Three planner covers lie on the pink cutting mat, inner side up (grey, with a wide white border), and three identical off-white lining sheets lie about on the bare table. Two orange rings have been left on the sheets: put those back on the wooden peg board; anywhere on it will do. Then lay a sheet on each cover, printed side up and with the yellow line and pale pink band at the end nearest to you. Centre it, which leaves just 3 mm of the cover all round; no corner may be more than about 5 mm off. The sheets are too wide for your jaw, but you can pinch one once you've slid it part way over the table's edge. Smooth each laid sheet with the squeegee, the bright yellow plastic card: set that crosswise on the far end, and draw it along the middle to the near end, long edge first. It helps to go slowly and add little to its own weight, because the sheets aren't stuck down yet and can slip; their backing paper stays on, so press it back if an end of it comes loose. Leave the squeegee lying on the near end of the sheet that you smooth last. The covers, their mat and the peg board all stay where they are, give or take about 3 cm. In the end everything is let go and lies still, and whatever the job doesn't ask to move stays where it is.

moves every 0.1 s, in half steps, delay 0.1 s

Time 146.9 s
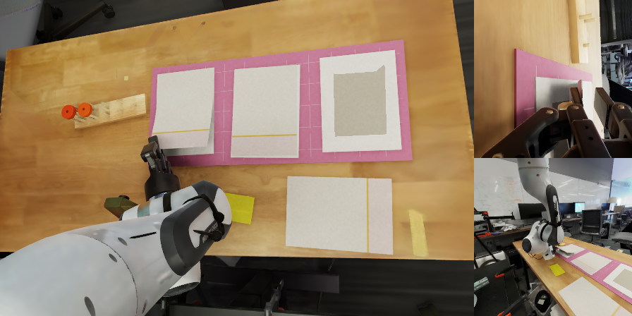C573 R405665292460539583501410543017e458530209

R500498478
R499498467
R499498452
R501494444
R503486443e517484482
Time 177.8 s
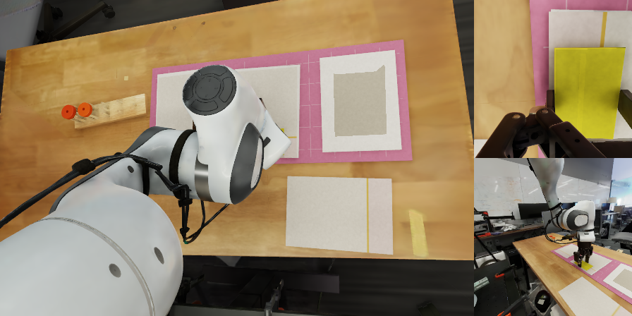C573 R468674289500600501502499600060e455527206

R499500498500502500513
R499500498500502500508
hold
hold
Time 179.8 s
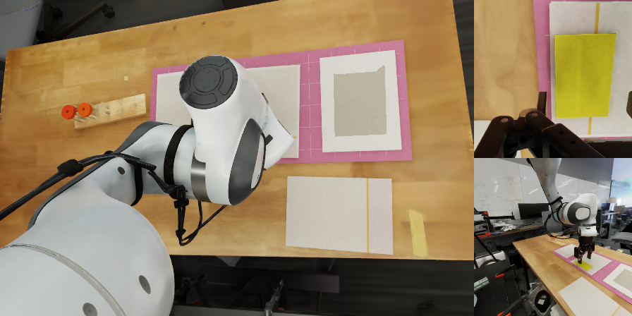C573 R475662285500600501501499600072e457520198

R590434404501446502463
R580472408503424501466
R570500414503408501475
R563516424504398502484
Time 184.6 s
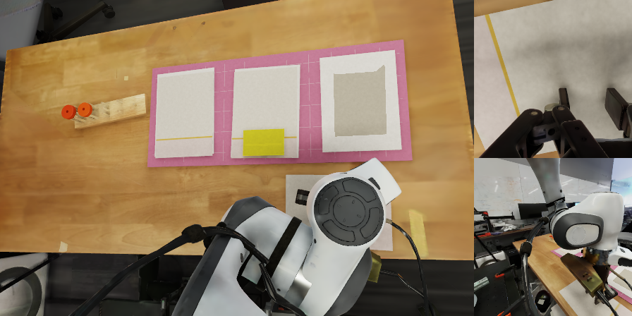C573 R502675255498600504402497521037e475519190

R426500451494506506500
R423500450494508506500
R422500449494508506500
R423500446494508506500
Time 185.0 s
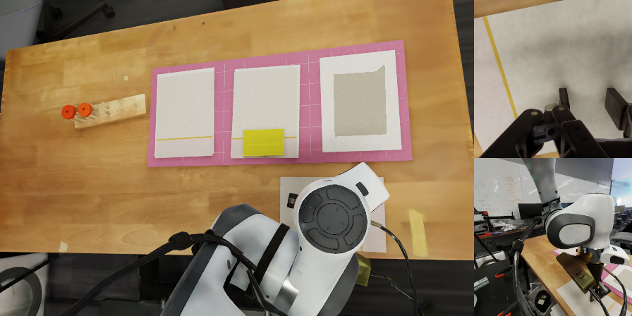C573 R498675253498600504402497520037e473518190

R423500446493508507500
R424500445493508507500
R424500445492508506500
R424500445493508504500
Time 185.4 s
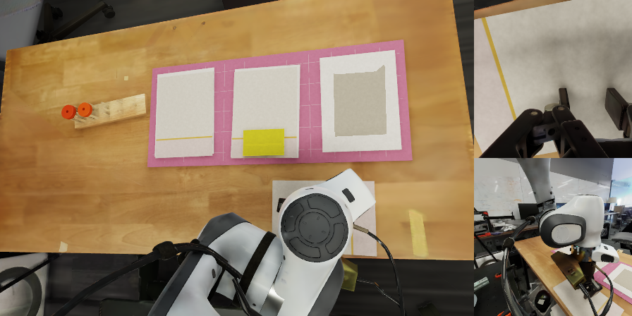C573 R494675251498600504402497520037e471517189

R424500445493508504500
R427500445493508504500
R429500444493508504500
R432500445493510504500
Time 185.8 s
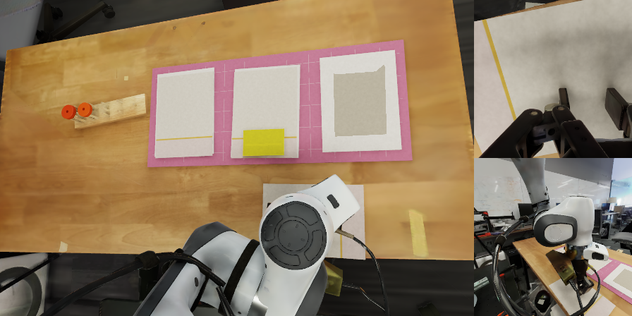C573 R488675249498600504402497520037e469515188

R431500443493510504500
R431500443493508504500
R432500442493508504500
R432500442492508506500
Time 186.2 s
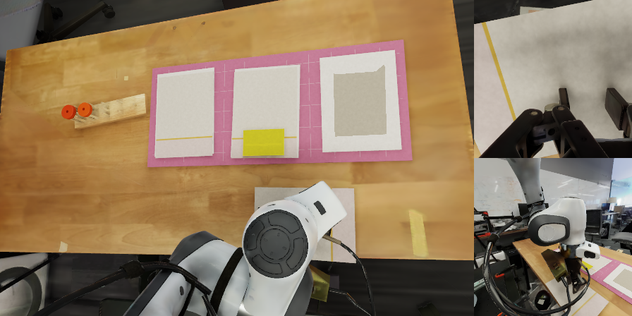C573 R484675247498600504402497520037e467515188

R432500442492508506500
R429500441493508507500
R429500441493510504500
R428500440493510504500
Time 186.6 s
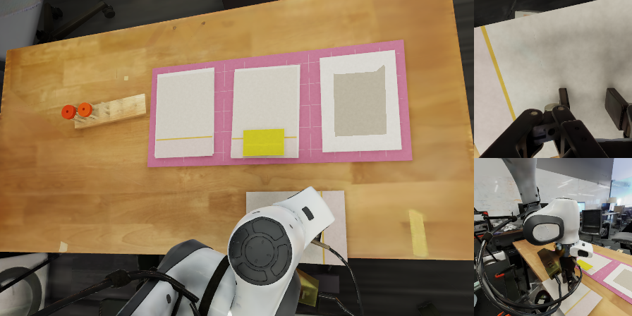C573 R478675244497600504402497520037e465514187

R430500439493510504500
R430500439493508504500
R433498439492510506500
R433498439492510506500
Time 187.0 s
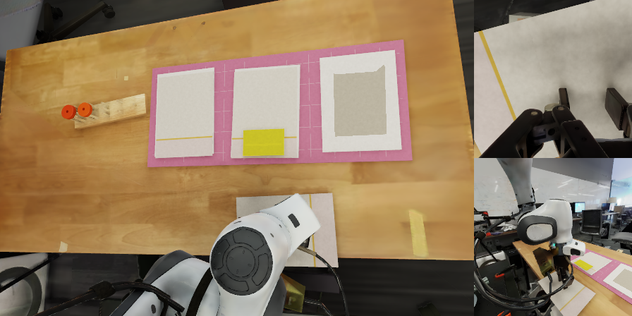C573 R473675242497600504402496520037e463513186

R432498437492510506500
R434500438493510504500
R437498439492510503500
R441498441492510503500
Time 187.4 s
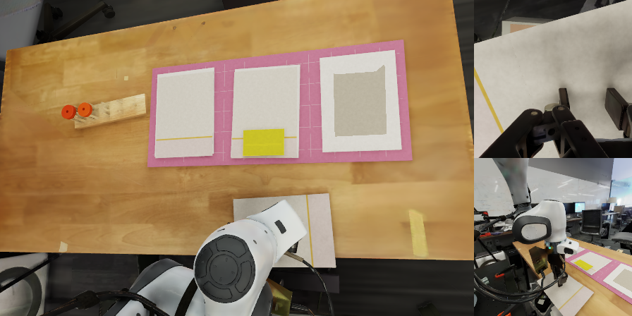C573 R468675239497600504402496520037e461512185

R448498443492508503500
R456498448492508503500
R465498451492510503500
R470498455492510503500
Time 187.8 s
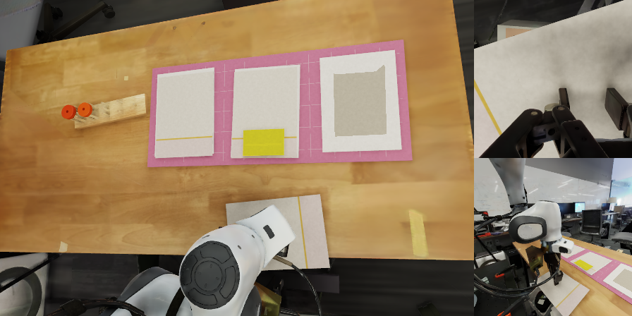C573 R465675238497600504402496520037e460512185

R473498456494510502500
R474498457494510502500
R476498456494510502500
R477498458492510503500
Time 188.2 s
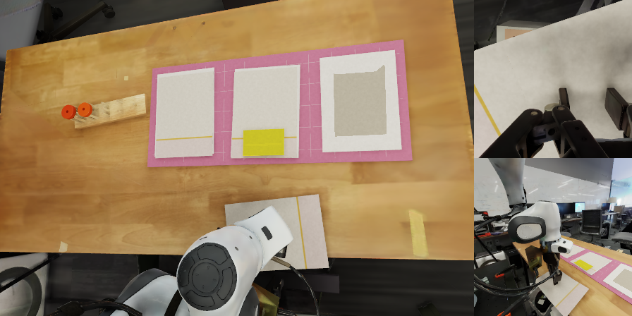C573 R464675238497600504402496520037e460511185

R478498457492510503500
R481498460492508503500
R483498463494506502500
R485498467494506502500
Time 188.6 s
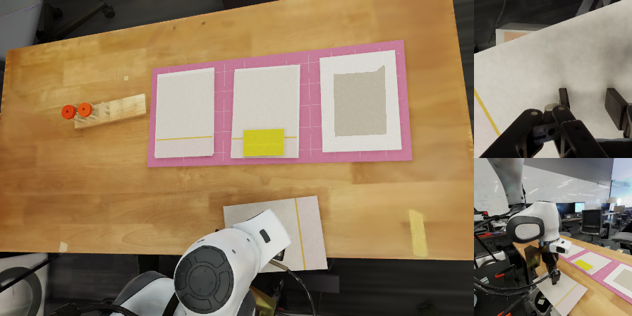C573 R463675236496600504402496521037e459511185

R485498467494506502500
R486498468494506502500
R488498472494504502500
R491498475497504502500
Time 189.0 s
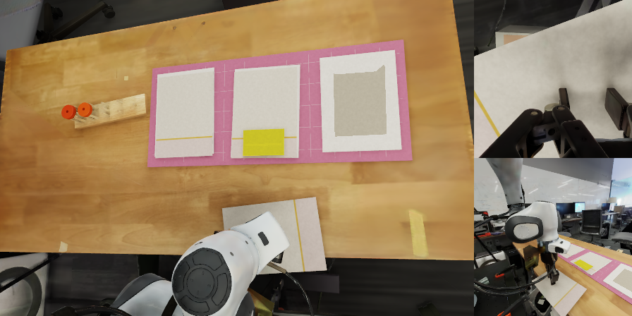C573 R462675235496600503403496523037e459511184

R492498481
R496498486
R500498493
R503498498
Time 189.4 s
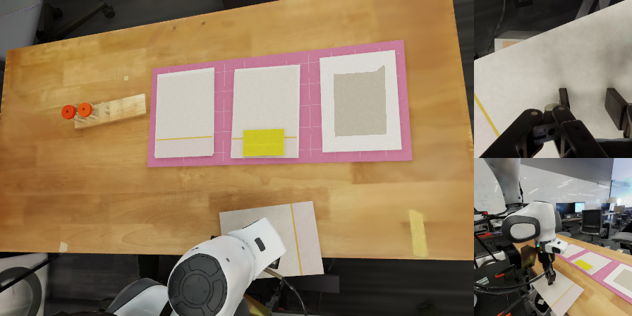C573 R461675232496600502403495523037e458510183

R504498499
R506498501
R506498501
R506498501
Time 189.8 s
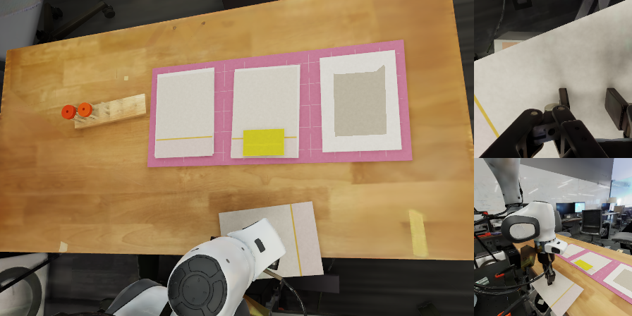C573 R461675232495600502403495524037e458510183

R506498501
R506498501
R506498501
R506498501
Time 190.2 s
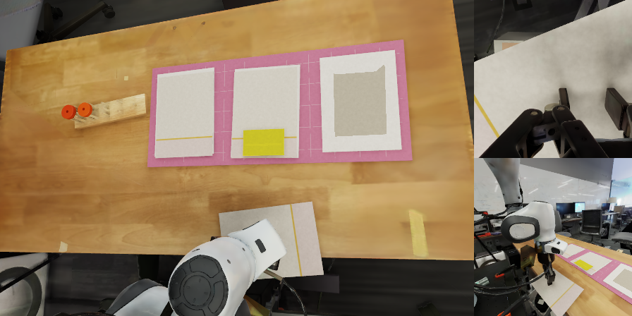C573 R461675232495600502403495524037e459510183

R506498501
R504498502
R502498503
R502498503
R502498503
R502492503
R502486503
R507470507
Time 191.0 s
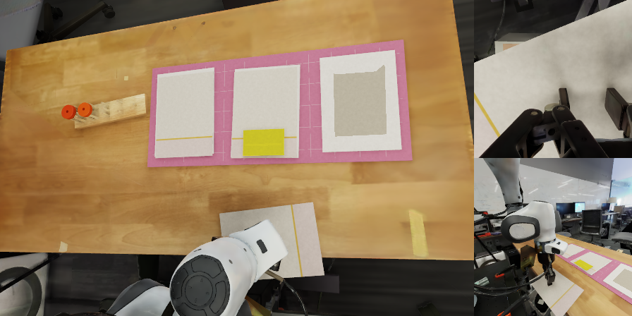C573 R461675232495600501403495525037e459510182

R509454511
R528446527
R546442539
R566456552
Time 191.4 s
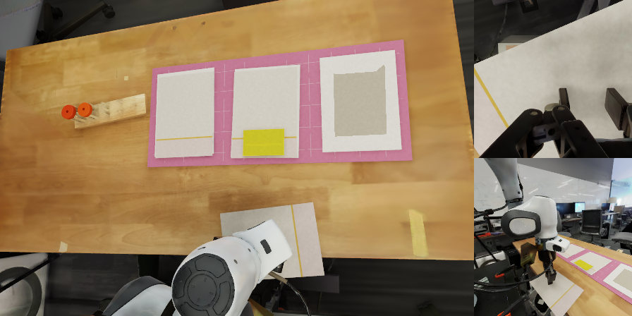C573 R466669233495600500404495526037e458508177

R579472565
R573500562
R564522556
R539544541
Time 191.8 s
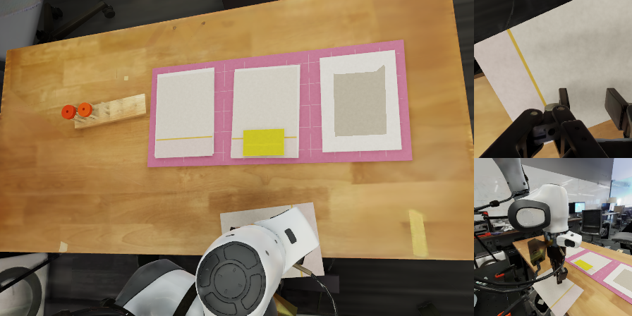C573 R475666238495600502404495527037e460508176

R521558532500494500500
R510556529500494500500
R507548529502494499500
R506536530503494498500
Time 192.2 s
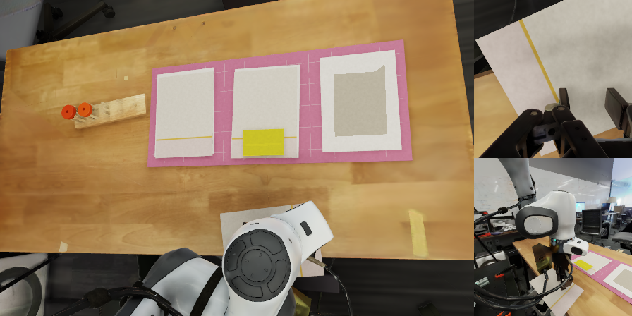C573 R478673238494600499404494527037e464511182

R504526531505494497500
R504518531507494496500
R503512529507494496500
R502510528507494496500
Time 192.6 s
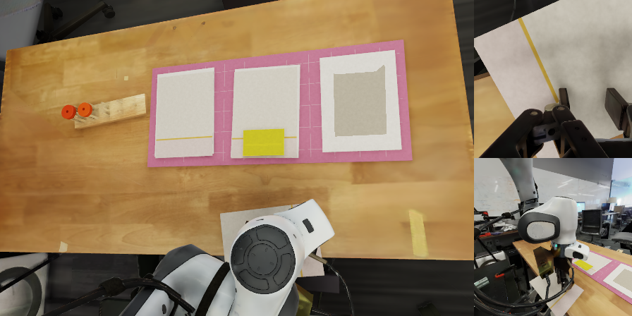C573 R478674239494600499404494526037e466512184

R503508527505494497500
R503508527505496497500
R503508522
R501508516
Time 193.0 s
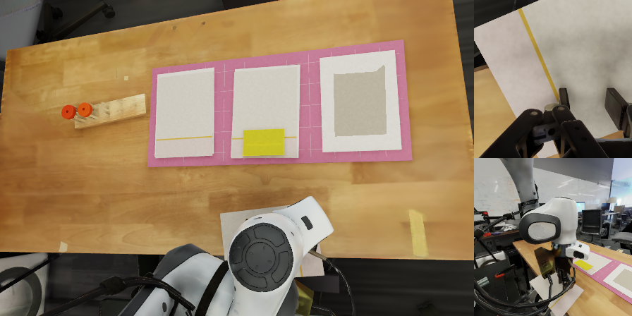C573 R478675241495600501403495524037e466513185

R499506510
R499504506
R499504506
R498504504
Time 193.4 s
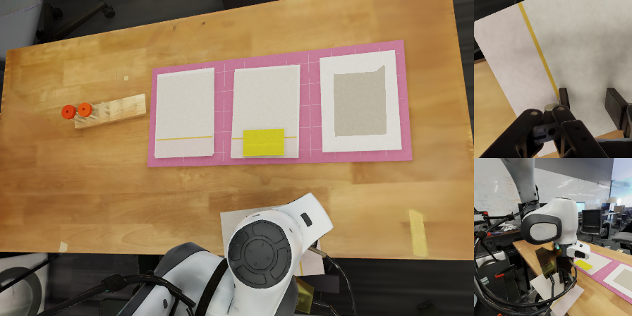C573 R478675242495600501403495524037e466513186

R499504503
R499504503
R498504501
R498504501
R498504501
R498504501
R498504501
R498504501
R498504501
R499504498
R499502496500502500500
R502500489500508500500
R502500482500512500500
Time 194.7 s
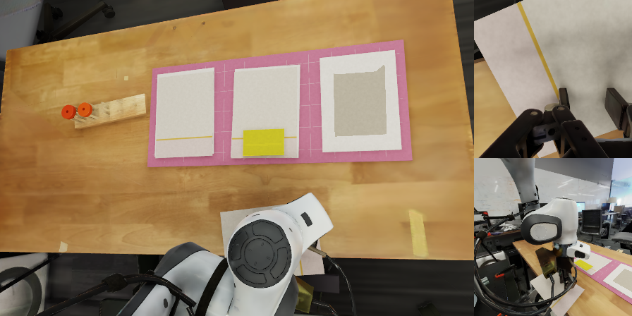C573 R478675242495600501403495525037e466513186

R504498473500516500500
R503498464500518500500
R503498462498516501500
R503498457498514501500
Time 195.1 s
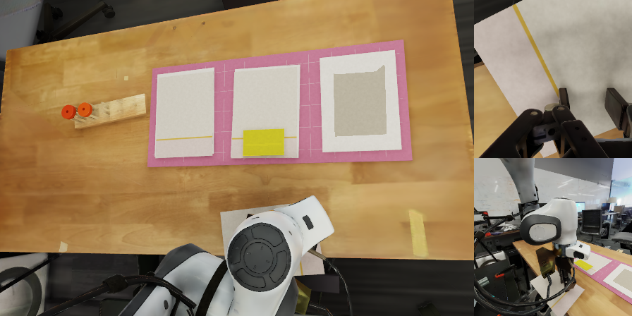C573 R479675242496600503405495532037e466513186

R501498458497510502500
R501498458496508501500
R501498458494508502500
R501498458494506502500
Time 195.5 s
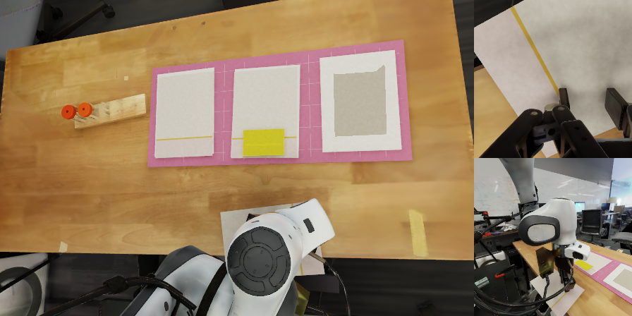C573 R479675242496600504406495534037e466513186

R499498460494506502500
R499498460494504502500
R499498460494504502500
R499498460495504503500
R499498460495504503500
R499498460495504503500
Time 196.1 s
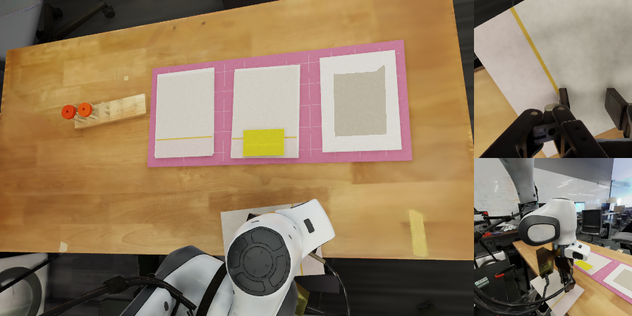C573 R479675242496600504406495535037e466513186

R498498461
R497498463
R497498466
R496498469
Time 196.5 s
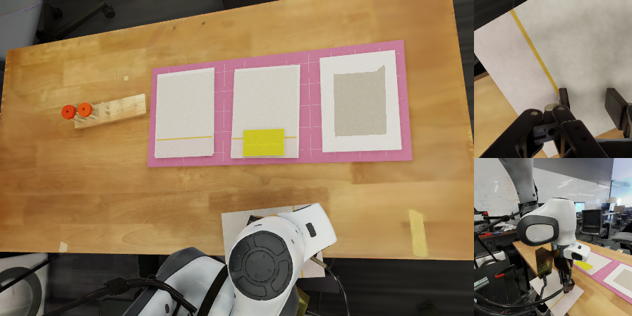C573 R480675240496600503407495536037e466513185

R495498474
R495498482
R494498487
R494498492
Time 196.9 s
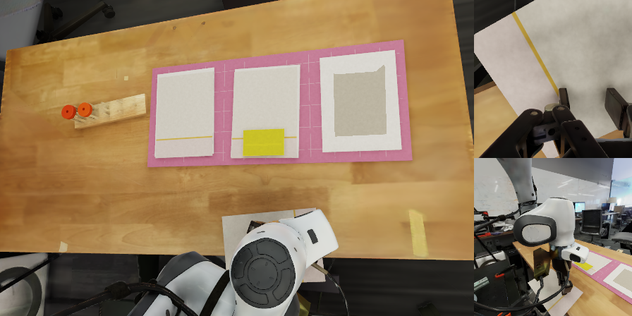C573 R480675238496600502407495536037e466512184

R494498494
R494498499
R496498501
R497498502
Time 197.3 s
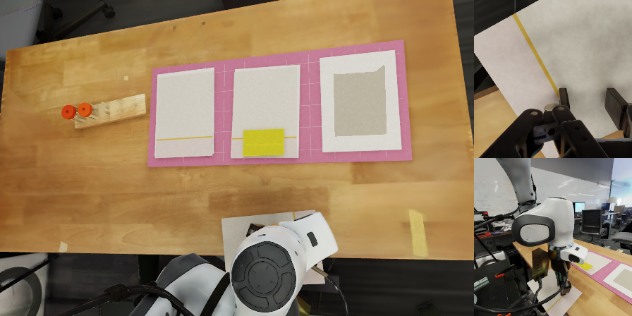C573 R479675237495600502407495536037e466512184

R498498504
R499498506
R499498506
R499498506
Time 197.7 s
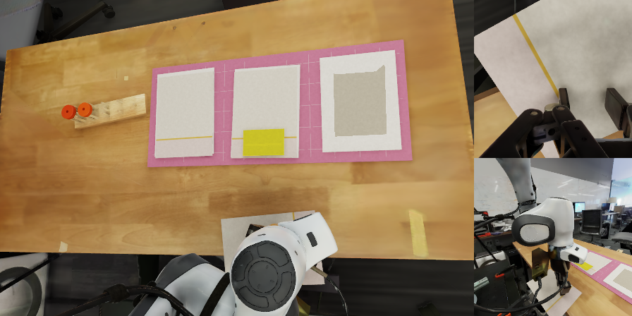C573 R479675236495600501407495535037e465512183

R500498507
R500498507
R500498507
R501492504
R501486504497500499500
R509470496491498504500
R518456491484496508500
R542442479473490521500
R562432471465484531500
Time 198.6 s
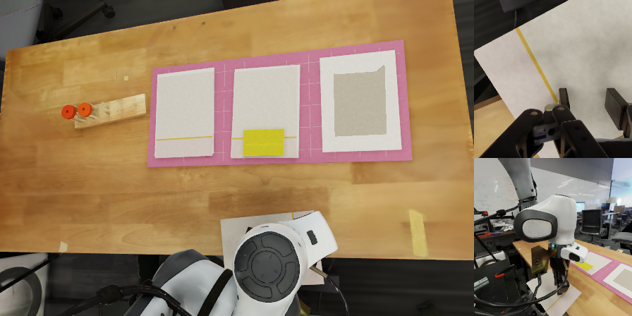C573 R479670231487598488406492533037e466510180

R585440458465476545500
R596452450470472556500
R597480447486468565500
R595506448500466572500
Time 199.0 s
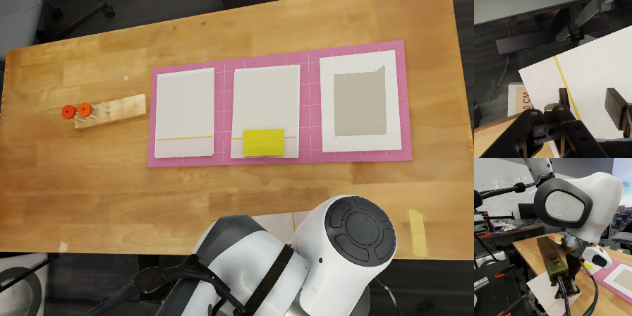C573 R489661221464588470407469521037e473511177

R580538461515466569500
R569558473527466566500
R549574494532472551500
R536578507530478538500
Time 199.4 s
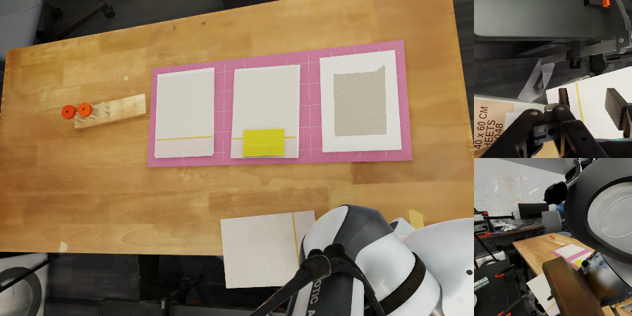C573 R496666215441576473421439501037e485518180

R525572519522486522500
R518562524512492511500
R518548524507496503500
R522538522
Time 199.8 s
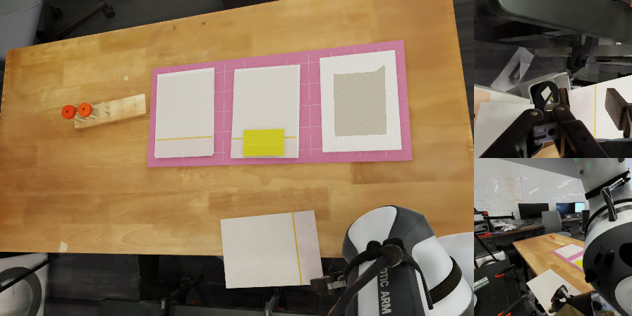C573 R496673216436573474427433493037e493524182

R524528515
R527522511
R526520507
R526520507
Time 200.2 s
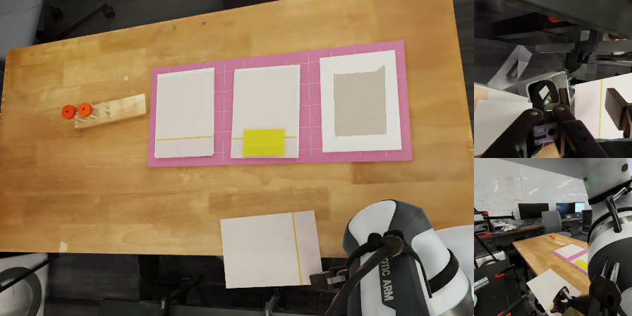C573 R496674217436572474427432492037e494526183

R525520505
R525520505
R522518504
R517514501
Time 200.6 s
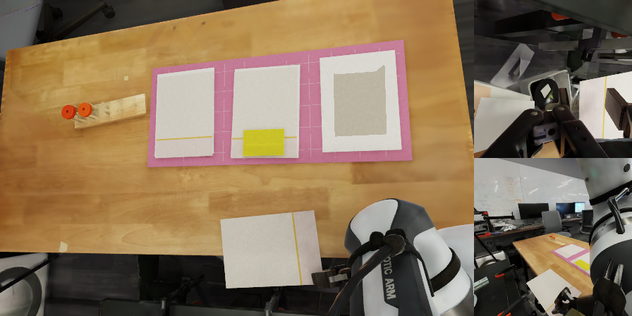C573 R498675219436573475426433491037e495527184

R512510497
R507504496
R502500496
hold
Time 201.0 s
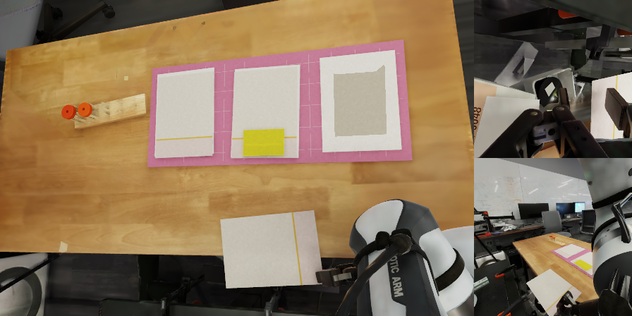C573 R499676218437574476426434492037e496528184

hold
hold
hold
hold
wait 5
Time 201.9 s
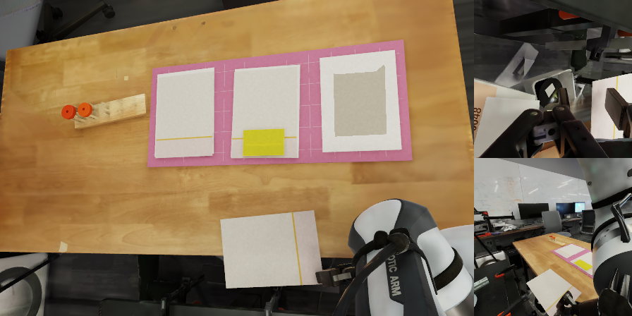C573 R499676218437574476425434491037e496528184

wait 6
R493500497
R489500498
R478500500
R468500502
R462500504
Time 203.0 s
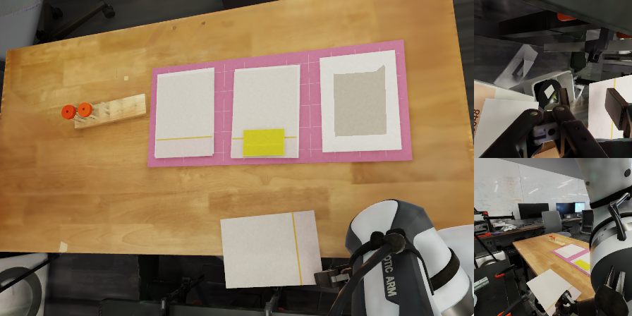C573 R497676218437574474426434491037e495527184

R456500506
R461498509
R466496511
R476496514503506501500
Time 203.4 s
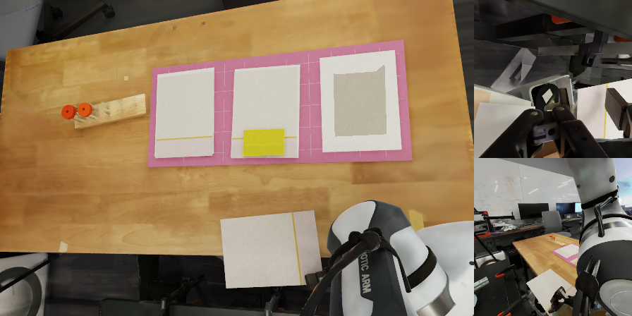C573 R493676217438574472425434491037e493526185

R484496516504506502500
R488498515504506502500
R489498517504508502500
R489498517504508502500
R489498517504508502500
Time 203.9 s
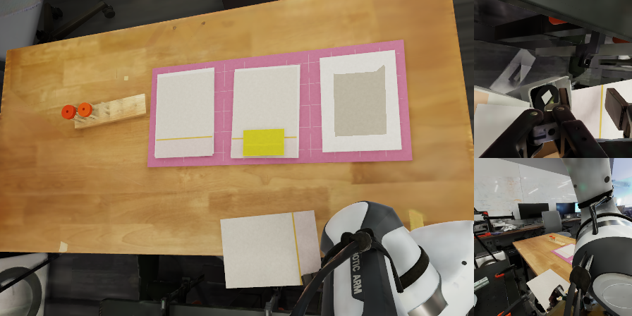C573 R491676217438574473425434491037e492525185

R492498513503506501500
R496498508
R498500504
hold
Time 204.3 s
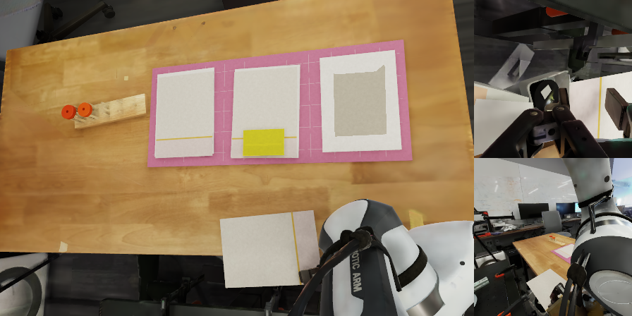C573 R490676218438574475425434492037e492525184

hold
hold
hold
hold
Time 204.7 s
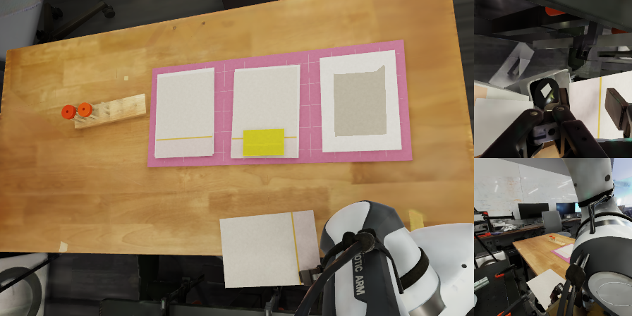C573 R491676218437574476425434492037e493525184

R500494500500498500480
R500488500500498500480
R500482500500498500482
R499478498500500500492
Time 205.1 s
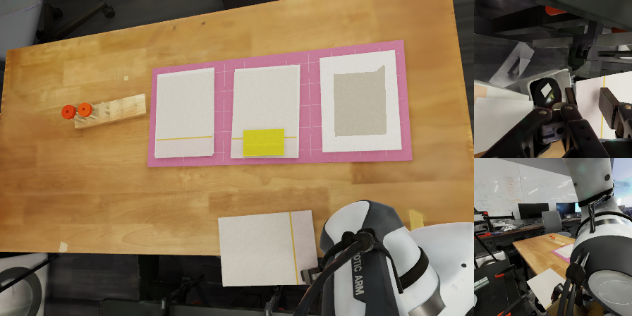C573 R491675219438574476425435492017e492524184

R498474497498500501492
R498472497499500503492
R497470495498500504484
R497468495498498504491
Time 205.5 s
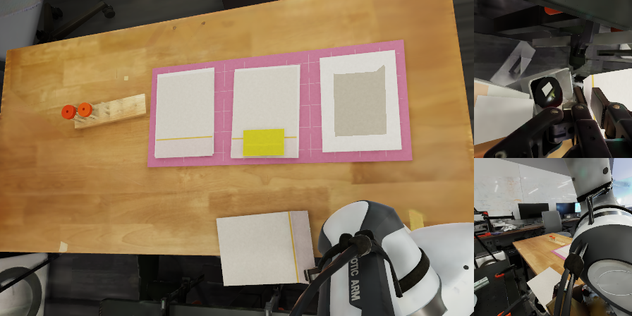C573 R491672219438575476425435492006e490523183

R497468495498498504492
R501470497
R499472496
R498472494
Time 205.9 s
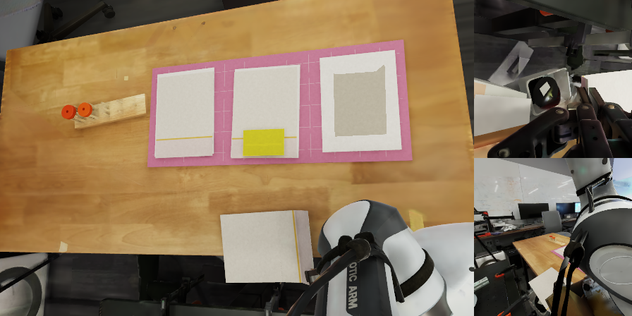C573 R491669219438575476425435491003e489521181

R497476495
R497480495
R497484495
R497488495
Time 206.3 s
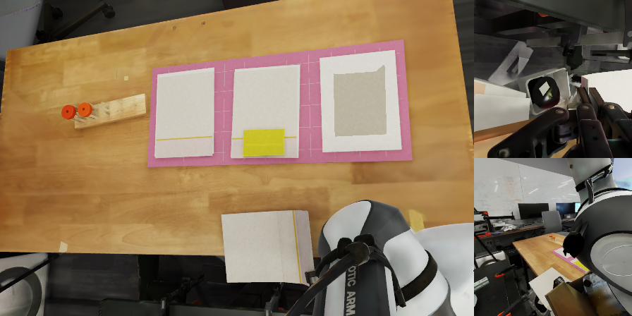C573 R491668219438575476424435491003e488520181

R497490495
R497490495
R498492497
R500494500
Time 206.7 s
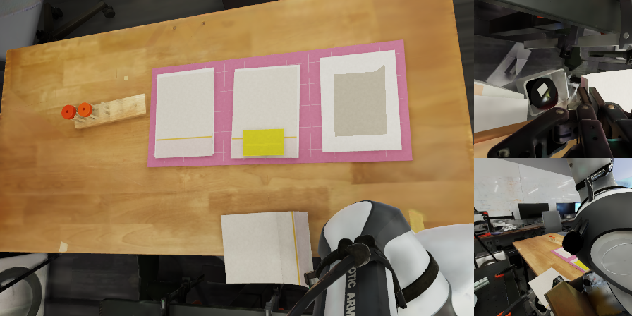C573 R490667218437574475425434492003e488520180

hold
hold
hold
hold
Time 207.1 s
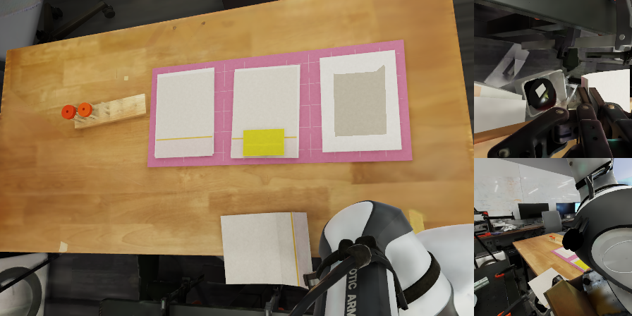C573 R491666218437574475426434492003e487519180

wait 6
R498492504
R493480507
R486450519
R478422529
R473392542502504499499
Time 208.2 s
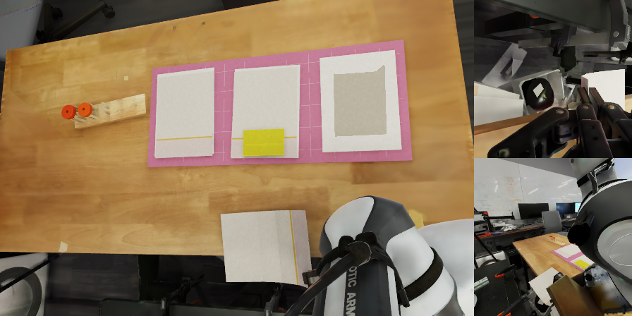C573 R489662220436573474427433492003e485518179

R470372552503506498499
R470368570504520499499
R472372588507530503499
R479382613507548507499
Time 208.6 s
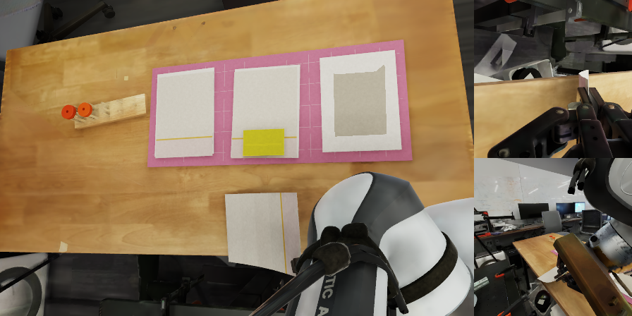C573 R485643231434572480427432496003e478512175

R486392630509562513499
R491404641510570515499
R493410644511574517499
R500434640509576518499
